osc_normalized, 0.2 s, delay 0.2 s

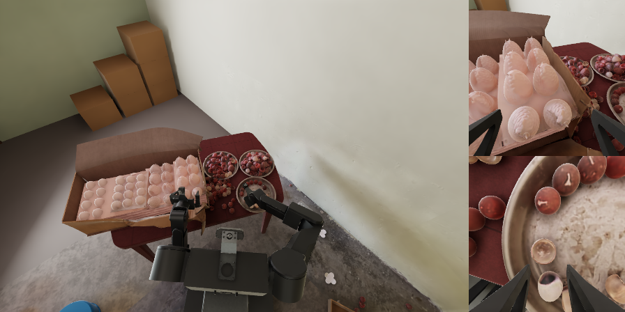R 457 -90 42, 22 21 -95, 62 -79 -3, 41. L 364 247 284, 93 2 -36, 3 -100 1, 99. Camera -110 -20 1204, 63 4 -78, 7 -100 1

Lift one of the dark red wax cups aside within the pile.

[0.000, 0.132, 0.029, 0.034, 0.057, -0.072, 0.17, 0.000, 0.000, 0.000, 0.000, 0.000, 0.000, -0.98]
